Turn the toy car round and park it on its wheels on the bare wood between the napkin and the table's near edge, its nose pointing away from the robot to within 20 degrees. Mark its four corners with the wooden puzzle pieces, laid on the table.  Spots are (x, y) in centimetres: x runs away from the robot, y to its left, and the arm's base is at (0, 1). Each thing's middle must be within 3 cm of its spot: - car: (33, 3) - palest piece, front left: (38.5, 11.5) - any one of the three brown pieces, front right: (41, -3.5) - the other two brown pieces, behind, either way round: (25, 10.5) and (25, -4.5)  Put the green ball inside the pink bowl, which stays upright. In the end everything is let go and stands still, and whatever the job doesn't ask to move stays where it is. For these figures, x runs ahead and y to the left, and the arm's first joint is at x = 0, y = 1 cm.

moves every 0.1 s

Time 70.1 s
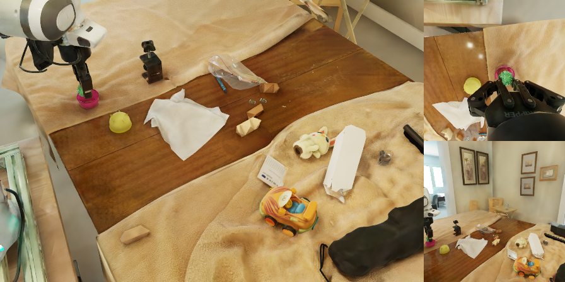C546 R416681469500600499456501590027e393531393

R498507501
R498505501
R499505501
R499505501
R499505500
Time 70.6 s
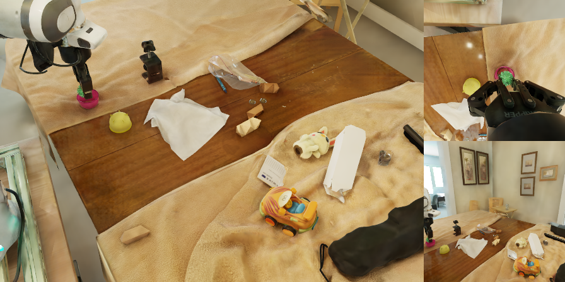C546 R415682469500600500456500590027e394531393

R499504499
R500502499
hold
hold
hold
hold
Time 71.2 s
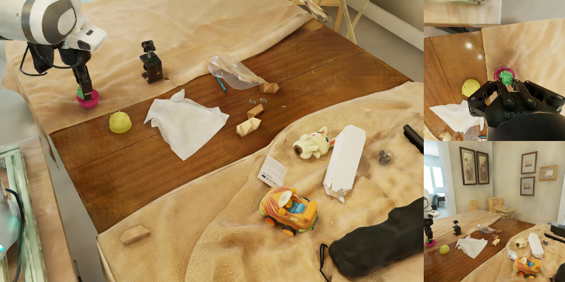C546 R415683469500600500456500590027e395531394

R501499499500500500521
R501498500500500500521
R500498500500500500521
R500497500500500500514
R501482500
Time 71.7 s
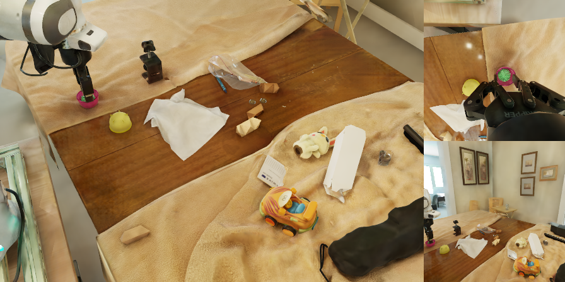C546 R416682469500600500457500590048e394531393

R501467500
R515464496
R527467492499497500500
R538473489499496500500
R530483490499497501500
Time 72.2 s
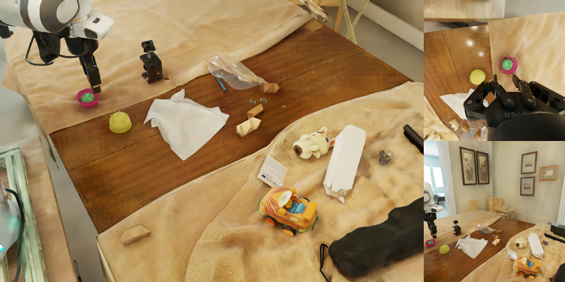C546 R424673468502600501457500590048e390529387

R532489491499497502500
R533493491499496503500
R539493491498496503500
R531494494498497503500
R533496495499497503505
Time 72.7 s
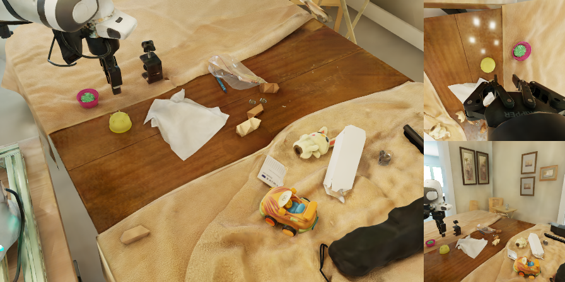C546 R438671463503600501456500590048e392529386

R535498496499496503505
R541500494498495503500
R533501496498496503500
R535502496498496503500
R537502496498495503500
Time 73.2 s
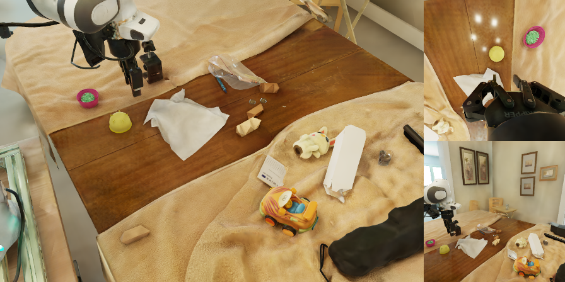C546 R451670460502600502455500589053e396530386

R543502495498495503500
R535502496498495503500
R537503496498495503500
R538503496498495503500
R543503495498495503500
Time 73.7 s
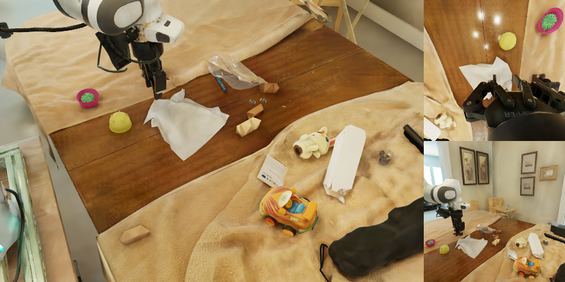C546 R466669457502600501453500588053e402531387

R535503497498496503500
R537504496499496503505
R539504496499495503505
R544503495498495503500
R536503496498495503500
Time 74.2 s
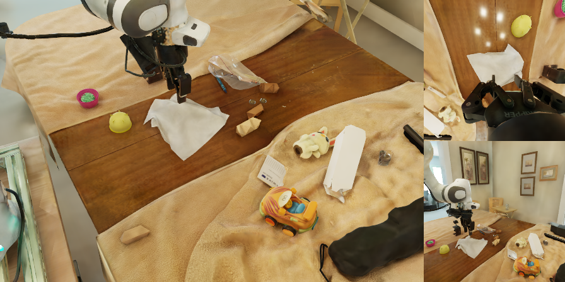C546 R480669454502600501452500588058e409534389

R538504497498495503500
R539504497499495503500
R544504495499495503500
R536504496499496503500
R538505496499496503500
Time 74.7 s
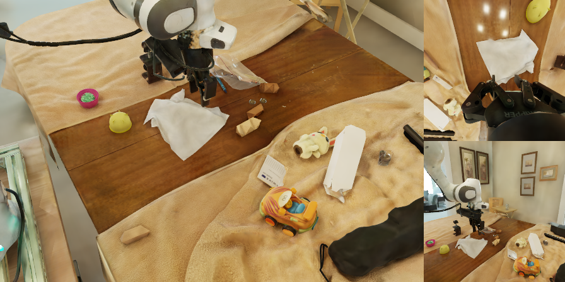C546 R495669450502600501450500587058e416537390

R540505497499495503500
R544505496498495503500
R536505498498495503500
R538506497499495503505
R537507498499495503505
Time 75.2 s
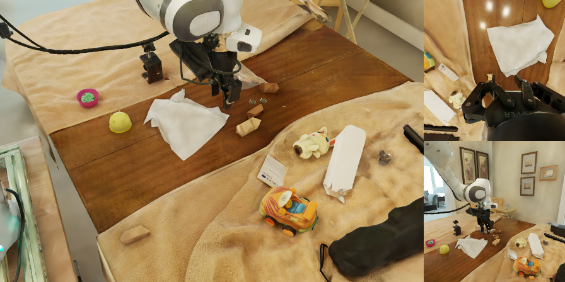C546 R508669448502600501449500586061e424541390

R537507497499495503500
R535507498499496503500
R526507500499496503500
R521507501499496503500
R517507502499496502500
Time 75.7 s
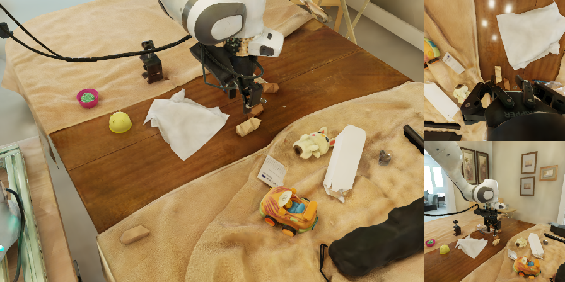C546 R519670445502600501448500585063e430545391

R515506502499496502500
R513505501499496503500
R512505501499496503500
R512505501499496503500
R511505501499496503500
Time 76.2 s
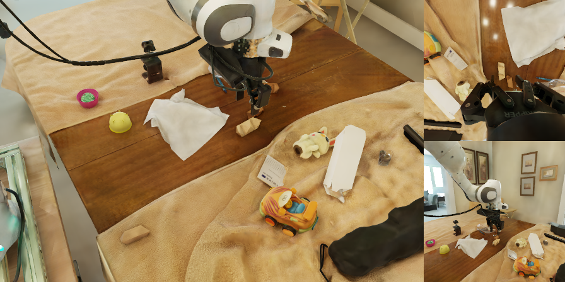C546 R524671445502600501447500585063e432547391

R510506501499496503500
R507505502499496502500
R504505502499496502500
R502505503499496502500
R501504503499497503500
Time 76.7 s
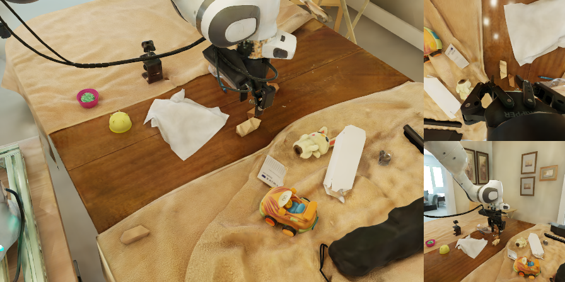C546 R526671444502600500447501585063e434549392

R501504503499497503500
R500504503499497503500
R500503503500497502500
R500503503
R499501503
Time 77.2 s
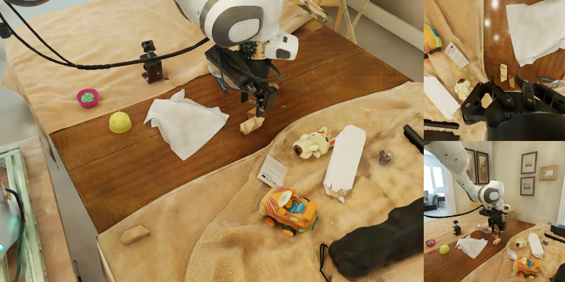C546 R526672444500600500444500583063e435550392

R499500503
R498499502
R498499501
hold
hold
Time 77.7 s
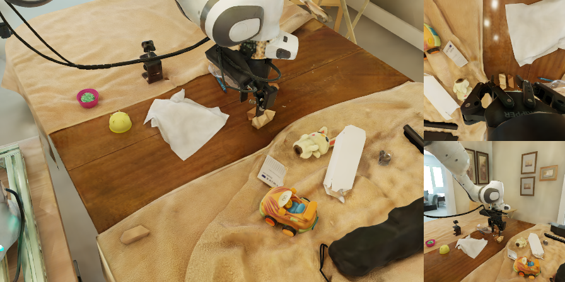C546 R526673445500600500444500583063e435550393

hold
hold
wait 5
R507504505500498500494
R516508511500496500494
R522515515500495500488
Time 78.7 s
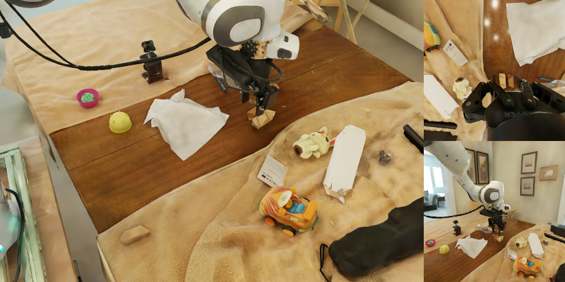C546 R527673446500600500443500582056e436551393

R526520517500494500493
R525522516499495500493
R522522513499495500495
R518520510499496500495
R516517507499497500500
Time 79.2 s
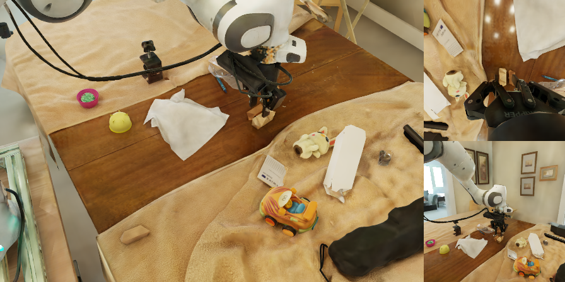C546 R532679450499600501438499579045e441558396

R514514505499497500500
R512510504
R510510503
R508511502498498499500
R508513502498498499500
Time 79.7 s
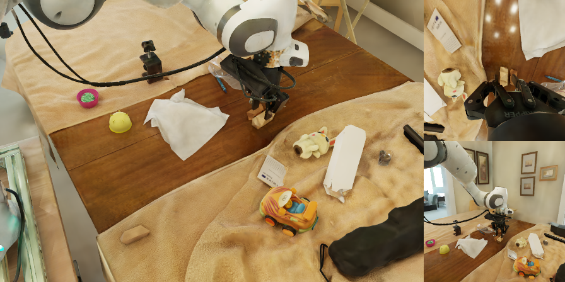C546 R534682451499600501437498577045e443561396

R508511502
R508509502
R508506501
R508505501
R508504501
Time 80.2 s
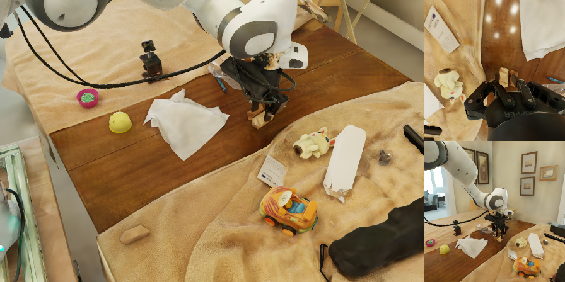C546 R534683451499600501436498577045e444562397

R508504501
R507504501
R505504502
R503502502
hold
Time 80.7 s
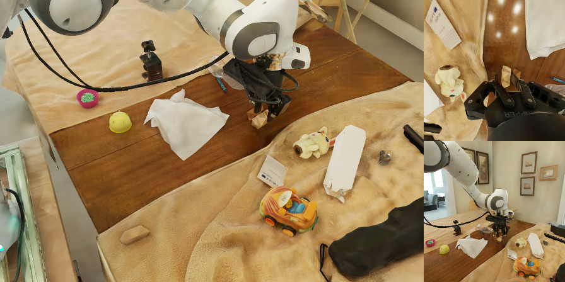C546 R536685451500600500435500576045e445563397

hold
hold
hold
R498499500
R498499499
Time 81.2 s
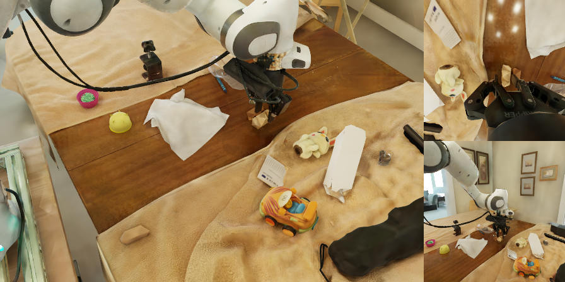C546 R536685451500600500435500576045e445564398

R498499499
R498499499
R498499499
R498499499
R498499499
R498499499
R498499499
R498499499
R498499499
R498499498
R499499498
R499502498
R499504498
R499507499
R500509500
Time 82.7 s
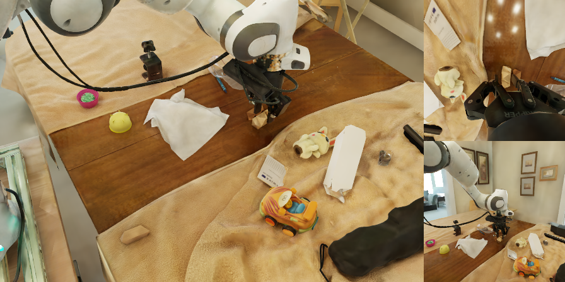C546 R536685451500600499436500577045e445564397

R501508501
R503509500
R506511500
R506511500
R507513501
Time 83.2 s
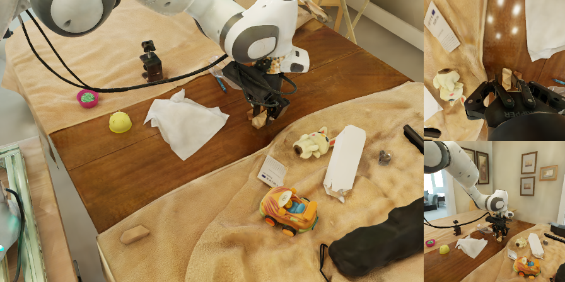C546 R535687450499600499436500577045e445564397

R508515502
R508515503
R509513504
R509510505
R509508505502499498460
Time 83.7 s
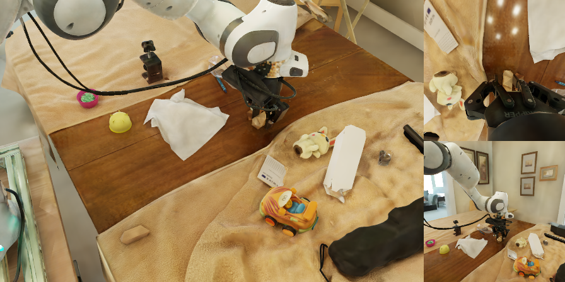C546 R535689450498600499436500577044e446565397

R510506505502499498460
R509506505502499498460
R508506504501499499468
R506505503501499499478
R505505502501499500478
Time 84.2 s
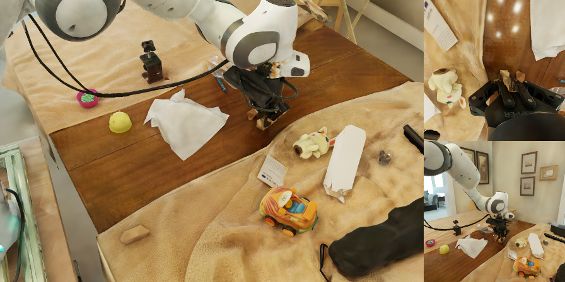C546 R536689450500600500436500577022e446566397

R503505502500499500478
R500500500500500500490
R500500500
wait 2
R499483500
R498467500
R479454496500504500490
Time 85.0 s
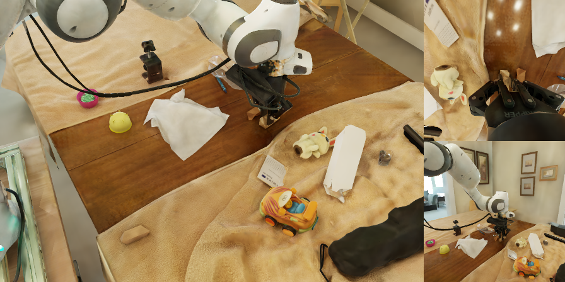C546 R538687451502600501436501577022e446565397

R458445491500507501490
R441452487499509502490
R430462483499510503490
R426472481499510503490
R440481483500508502490
